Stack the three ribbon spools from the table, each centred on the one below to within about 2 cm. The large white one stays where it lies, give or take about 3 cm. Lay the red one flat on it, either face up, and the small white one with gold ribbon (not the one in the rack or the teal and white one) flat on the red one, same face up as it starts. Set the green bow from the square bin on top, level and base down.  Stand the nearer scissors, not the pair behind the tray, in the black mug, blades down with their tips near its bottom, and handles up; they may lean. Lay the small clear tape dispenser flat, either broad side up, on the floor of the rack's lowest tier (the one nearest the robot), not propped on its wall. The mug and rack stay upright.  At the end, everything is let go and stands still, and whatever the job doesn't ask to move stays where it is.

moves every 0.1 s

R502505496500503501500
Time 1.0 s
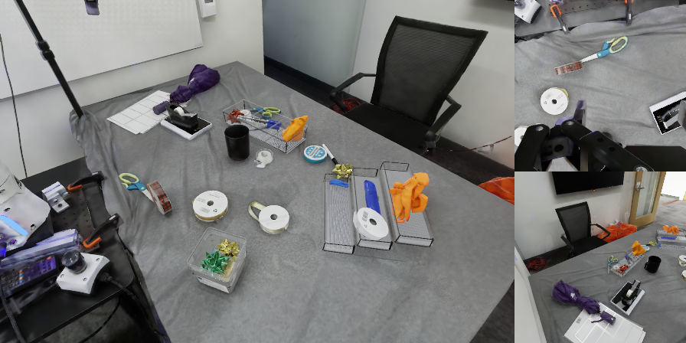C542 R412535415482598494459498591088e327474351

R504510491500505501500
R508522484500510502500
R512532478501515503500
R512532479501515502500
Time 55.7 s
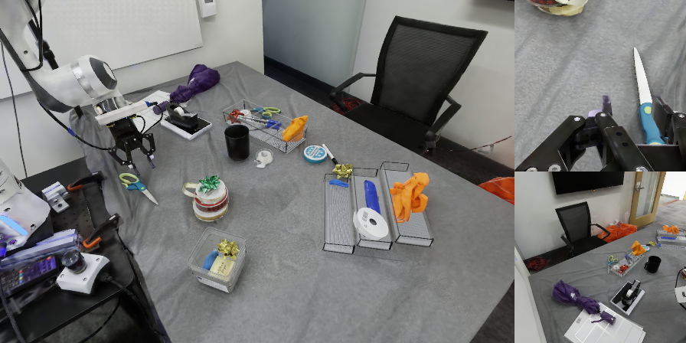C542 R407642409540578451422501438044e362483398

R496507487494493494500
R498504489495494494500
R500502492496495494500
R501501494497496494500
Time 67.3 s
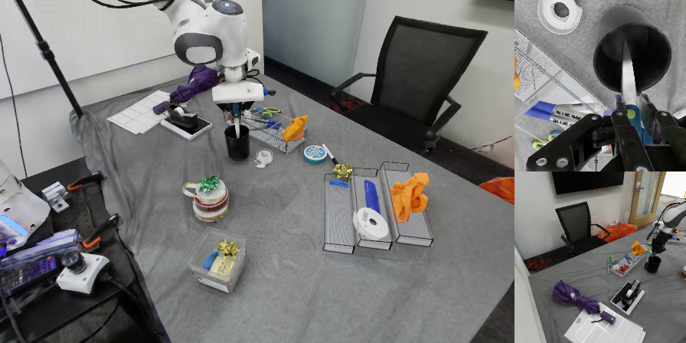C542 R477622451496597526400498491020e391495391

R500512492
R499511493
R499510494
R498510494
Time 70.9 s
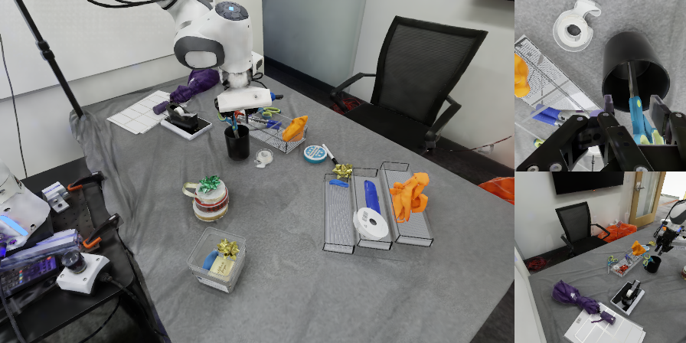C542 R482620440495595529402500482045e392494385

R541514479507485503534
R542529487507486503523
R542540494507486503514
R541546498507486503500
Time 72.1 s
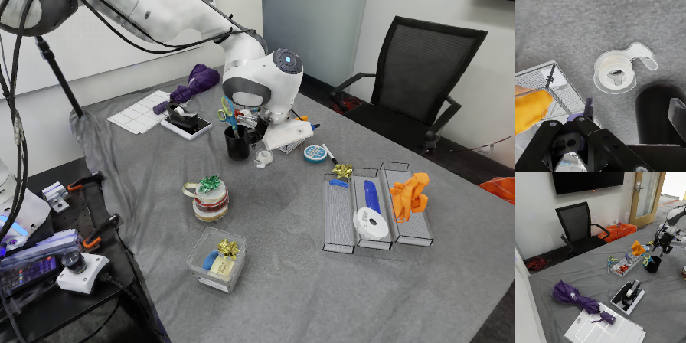C542 R499638434484591538409501459074e411516380

R508519504
R506519504
R505520504
R505521504
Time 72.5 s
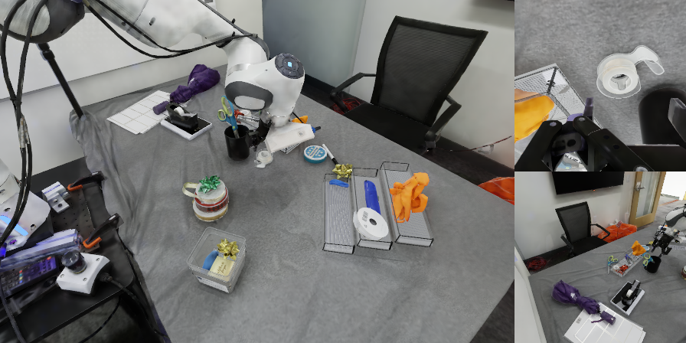C542 R499640435483591539409501458074e413518381

R505519503
R505516502
R505513502
R505512501
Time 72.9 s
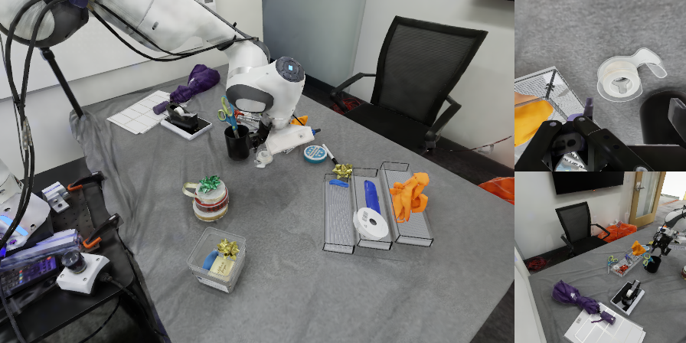C542 R499642435483591539409501458074e413520381

R505511501
R504511501
R503511501
R502508501
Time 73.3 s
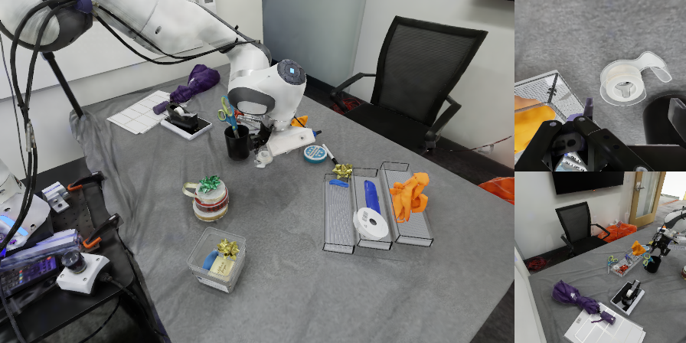C542 R500644435483590539409501458074e414522381

R501505500
hold
hold
R499498499
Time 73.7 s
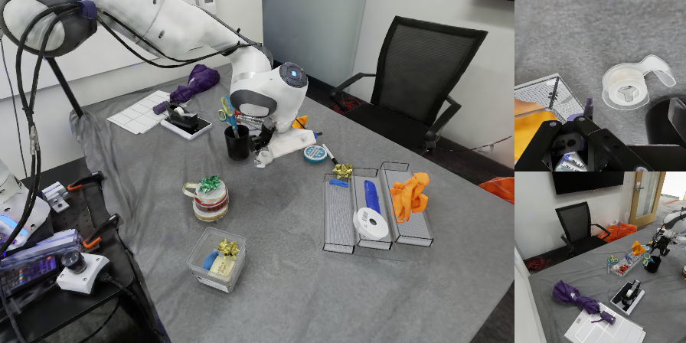C542 R501645436482590539409500458074e415523381

R499498499
R498499499
R498499499
R498499499
R498499499
R498499499
R498499499
R498499499
R498499498
R498499498
R498499498
R499499498
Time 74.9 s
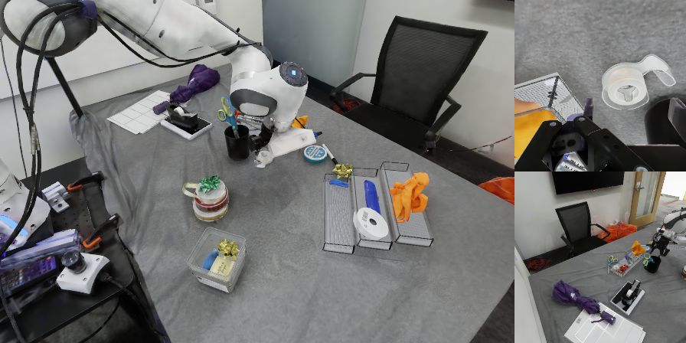C542 R501645436482591538410500457074e415523381

R499498499
R500498499
hold
hold
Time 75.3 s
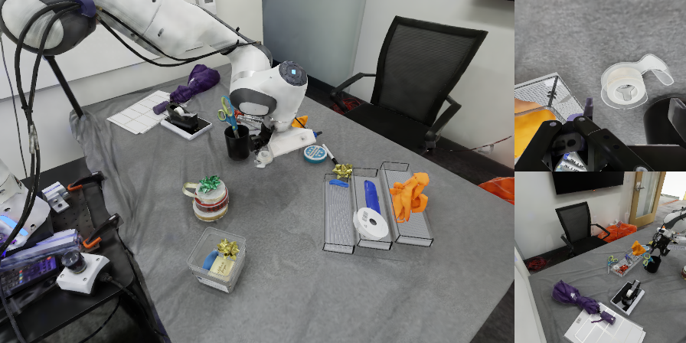C542 R501645435482591538409500458074e414523381

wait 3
R500505502
R499508503
R498514506500501500500
R499518508500502500500
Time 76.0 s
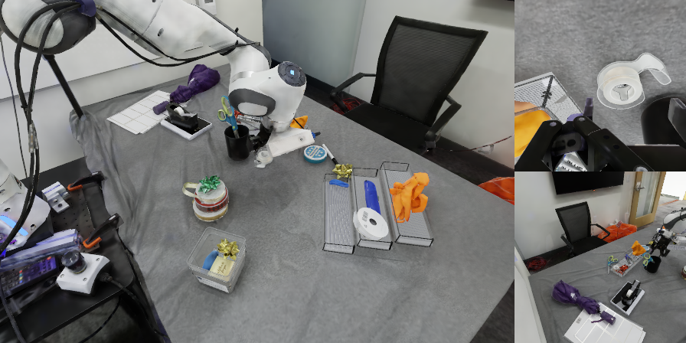C542 R499646436481591538409499458074e414523382

R501517507
R503518508501503499500
R505518508501503499500
R505518508502503499500
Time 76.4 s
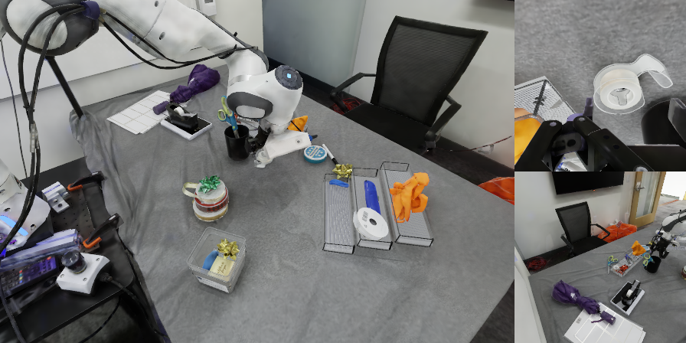C542 R498649437481591537409498459074e414524383

R505517508502502499500
R505517509502502499500
R505516510502503499500
R506515511502503499500
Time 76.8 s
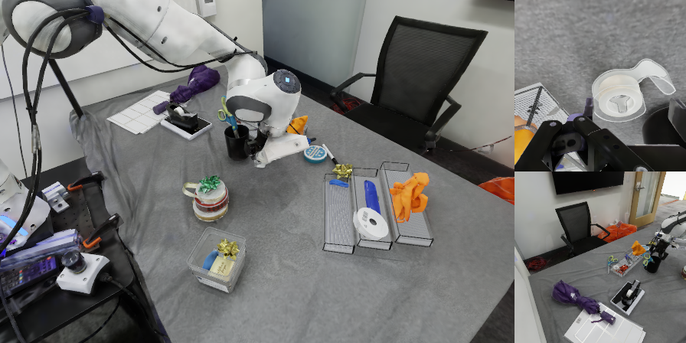C542 R497651437482591536409498459074e415525383

R506513510503503499500
R507510509503502499500
R507508508503502499500
R508507507503502499500
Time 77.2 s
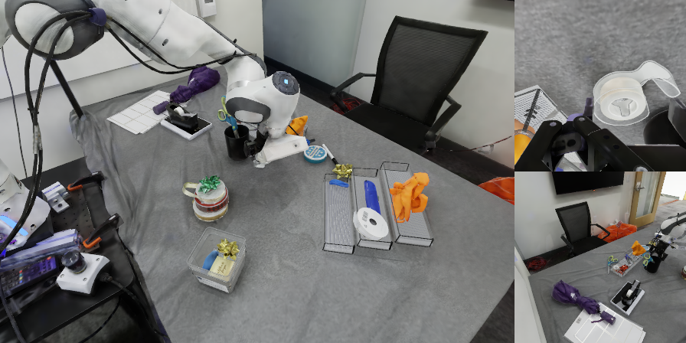C542 R497653438482591536408498460074e415526384

R508507507503502499500
R508507507503502499500
R507506508503502499460
R506505507503501499460
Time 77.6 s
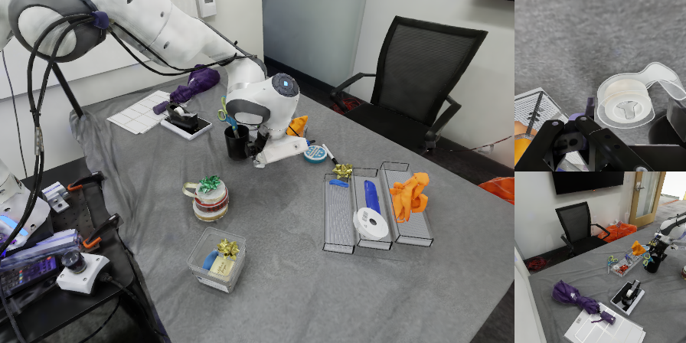C542 R498654439483591537408499461066e415527384

R505503505502500500460
R503500502502500500460
R501500500501500500460
R499500499501499500460
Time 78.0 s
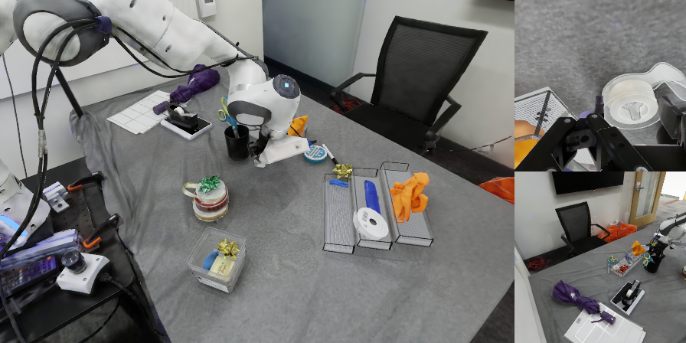C542 R499654440484591539407500462057e416528384

R498500498501499500460
R498500498
R498500498
R498500499
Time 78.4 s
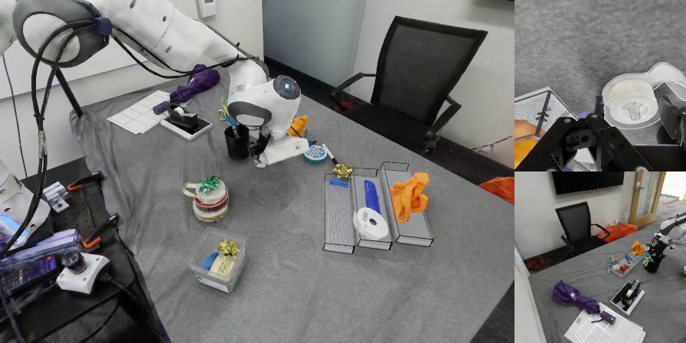C542 R499654440484590539407500462057e416528383

R498500499
R498500499
R498500499
R498500499
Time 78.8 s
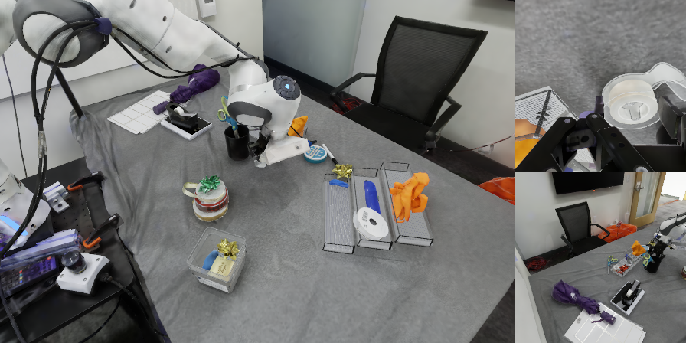C542 R499654440484590540408501461057e416528383

R498500499
R498500499
R498500499
R498500499
R498500499
R498500499
R498500499
R498500499
R498496499
R498492499
R500484496499503501490
R502477494499506501490
R507471488499513501490
R512468483499520500490
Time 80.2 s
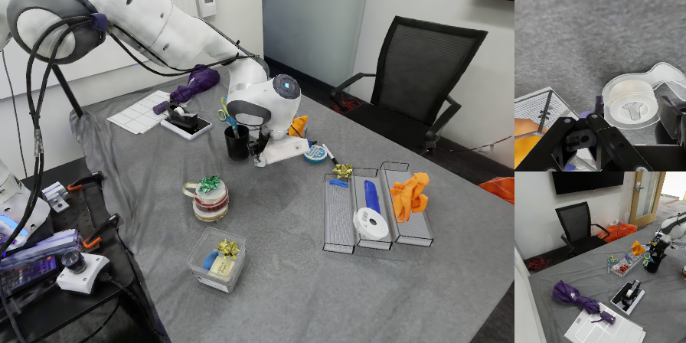C542 R500652438485590541406500467057e415526382

R515468478499525500490
R516471476499528500490
R516474475499529500490
R517476475498529500490
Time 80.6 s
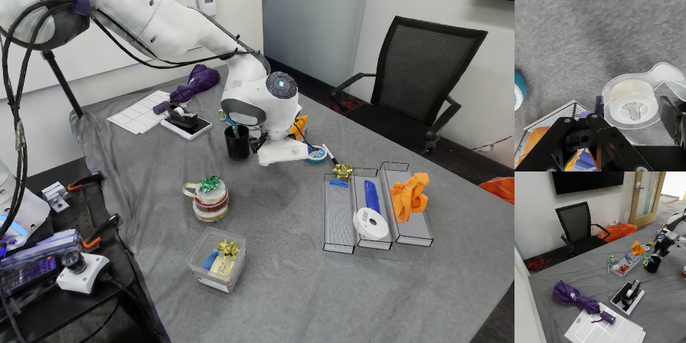C542 R505646431496590544400499491057e414520380

R517477475498529500490
R517477476498529500490
R518477476499530500490
R518478476499530500490
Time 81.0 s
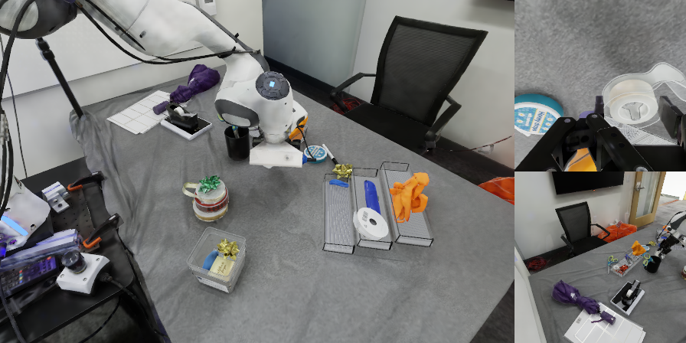C542 R510643423507590542402499519057e412516379

R519478476499530499490
R519479476499529499490
R519479477499529499490
R520479478499529500490
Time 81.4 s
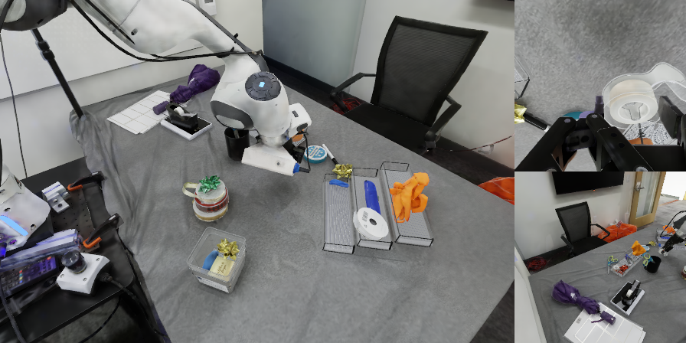C542 R515641414518590538411499545057e411513378

R520479478499529500490
R521479479499529499490
R521480480499529499490
R521481480499529499490
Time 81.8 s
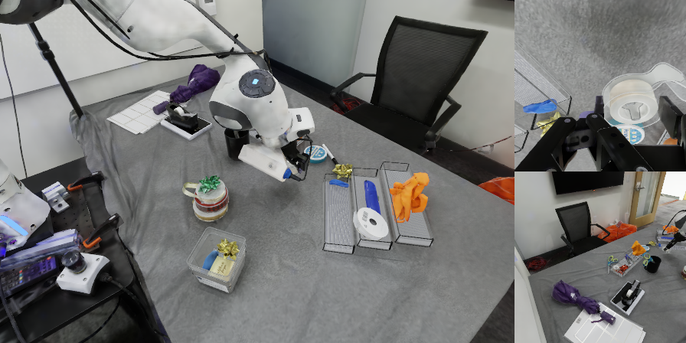C542 R521639406527591531427499568057e410513379

R521481480500529499490
R522481480500529498490
R523482480500530498490
R523484480500529498490
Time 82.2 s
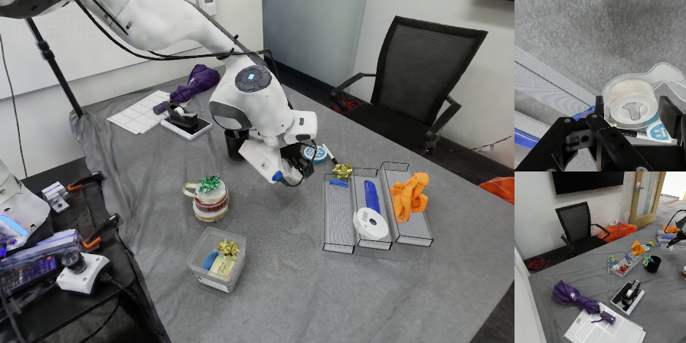C542 R526636397534591522448499586057e409513382

R524486481500529498490
R526489482499529498490
R528491482499529498490
R531492483499529497490
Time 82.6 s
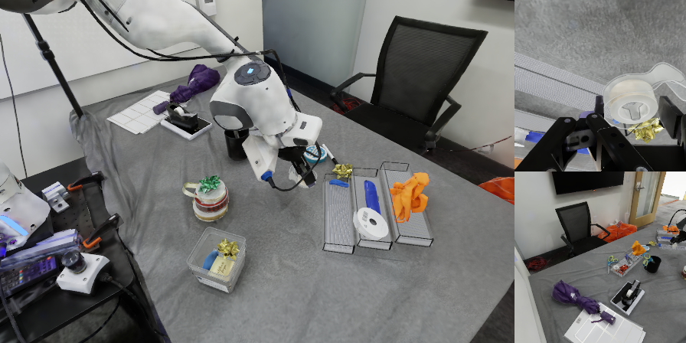C542 R529634388538592512475498597057e408514387

R533493483498528497490
R534494483498527497490
R534496484498527497490
R534497485498527498490
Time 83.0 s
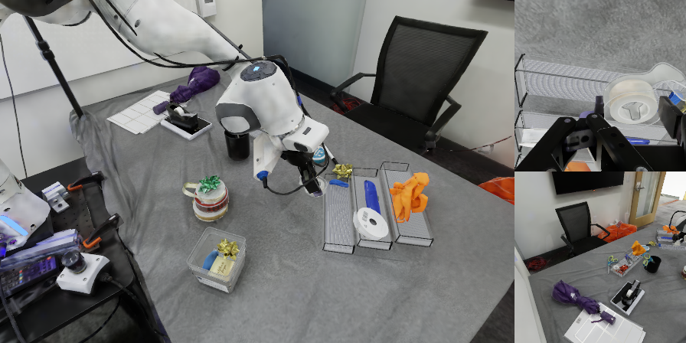C542 R534634379540591500504498600057e409519392

R534499486498526498490
R534500487498526498490
R533503489498525498490
R531504492497523498490
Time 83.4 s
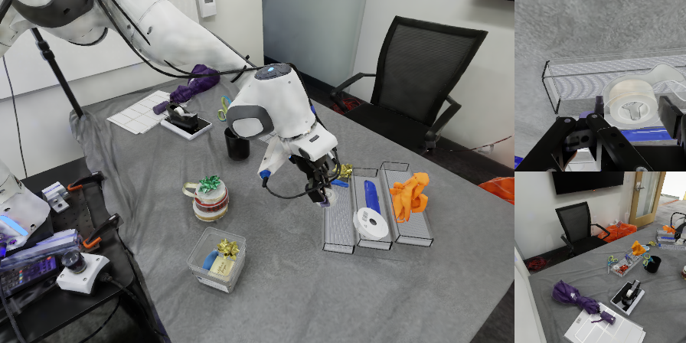C542 R540636371538592489531498595057e411527395

R528504497497518498490
R525504502497515498490
R522503506497512498490
R520502508497510498490
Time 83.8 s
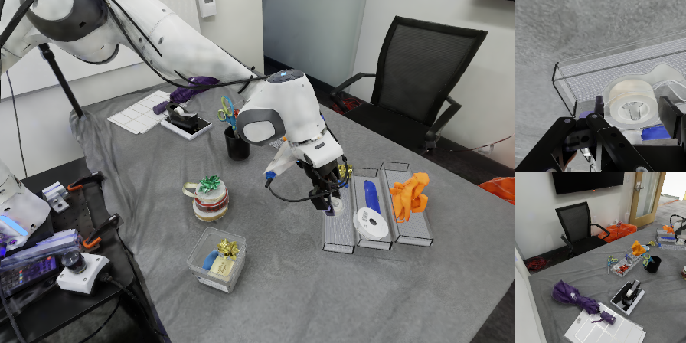C542 R543639366536592482547499588057e413535396

R518501509497509499490
R516500510497508499490
R516500510498508499490
R515500510498508498490
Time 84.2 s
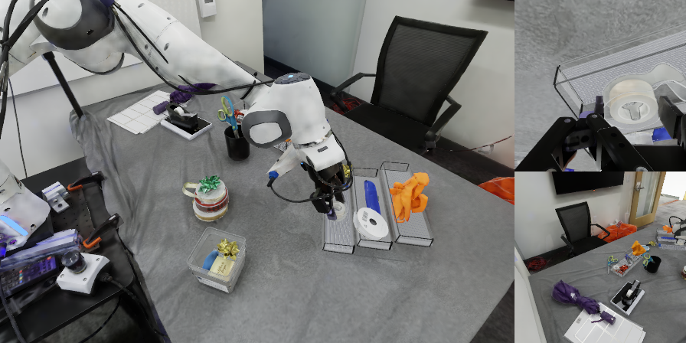C542 R545641365534592479555499584057e414540396

R514499511498506498490
R513498512497503499490
R512496513497501499490
R512494514
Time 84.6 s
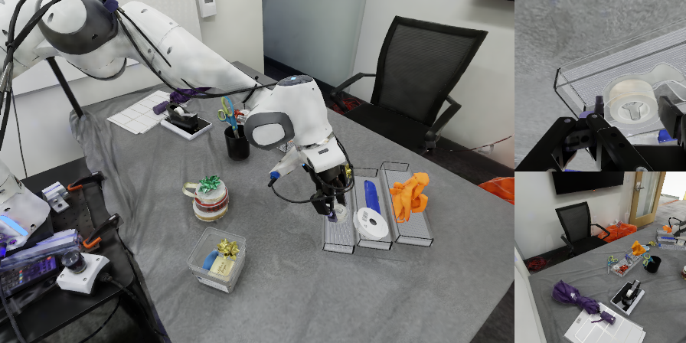C542 R545642364533591477558499581057e415542396

R511494514
R511493514
R509494513
R506497509
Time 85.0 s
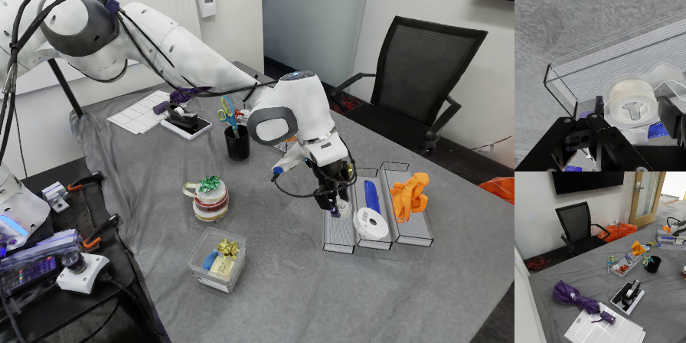C542 R548640367534591476558500582057e415543396

R503499505
hold
hold
hold
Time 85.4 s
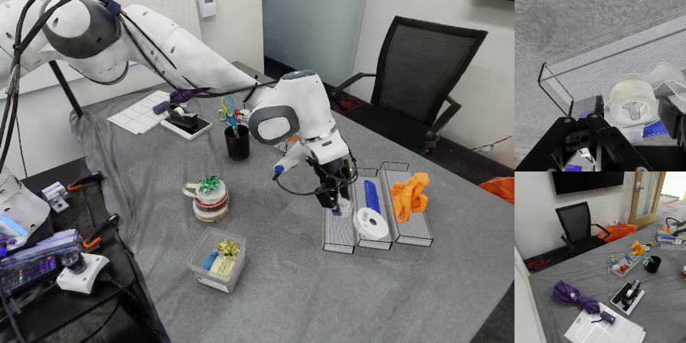C542 R548641368534591475558500582057e415544396

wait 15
R500501500
R501504500
R502508499
R503512499
R504515499
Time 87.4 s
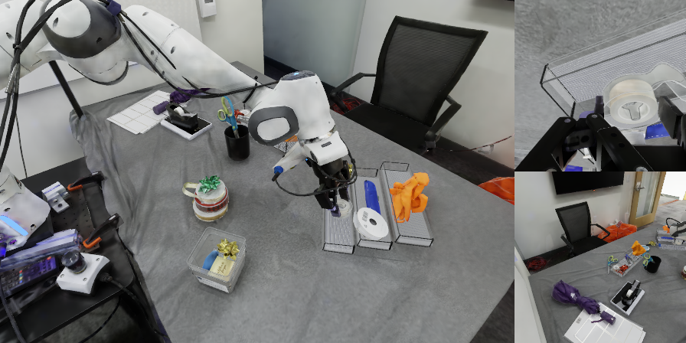C542 R548641367534591475558501581057e415545396

R505517500501501499490
R506515500
R507512500
R508509501
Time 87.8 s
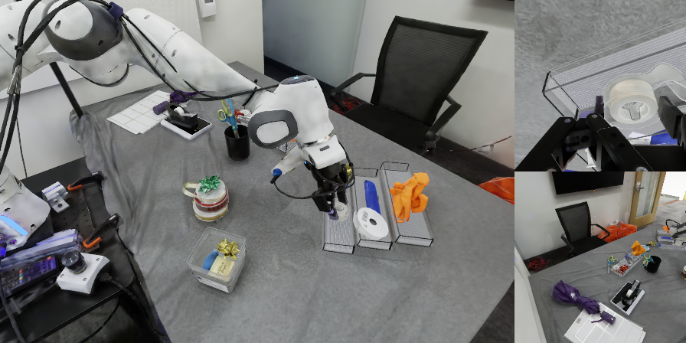C542 R547644367533591474559501581057e415546396

R509507501
R509509501
R509512501
R509516501
R509518500
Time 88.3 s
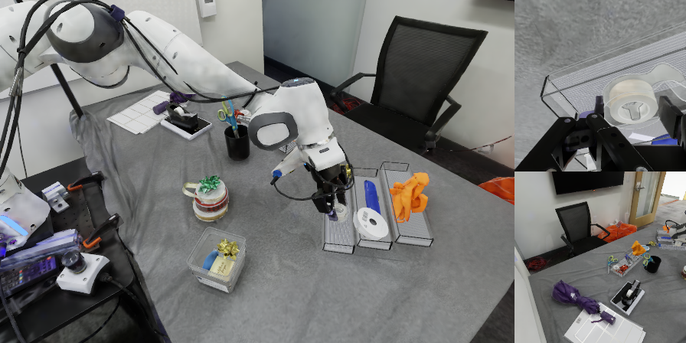C542 R547646367532591474559501581057e415547396

R509515500
R509514500
R509513500
R509513501
